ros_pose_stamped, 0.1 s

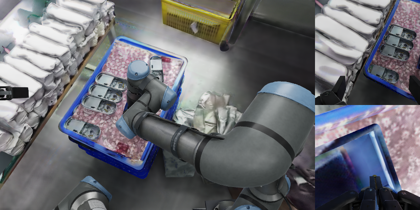R 453 54 58, -12 12 -99, -71 68 17, 3. L 374 367 438, 48 1 -87, 0 -100 -1, 88. Camera 66 -24 979, 42 -3 -91, -5 -100 1
right_pose: {position: {x: 0.4533, y: 0.0539, z: 0.0581}, orientation: {x: 0.390, y: -0.917, z: -0.079, w: 0.034}}
right_gripper: {position: 0.0030}
left_pose: {position: {x: 0.3744, y: 0.3671, z: 0.4383}, orientation: {x: -0.968, y: 0.003, z: -0.250, w: 0.004}}
left_gripper: {position: 0.0876}

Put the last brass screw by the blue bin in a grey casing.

right_pose: {position: {x: 0.4533, y: 0.0596, z: 0.1139}, orientation: {x: 0.392, y: -0.916, z: -0.079, w: 0.032}}
right_gripper: {position: 0.0001}
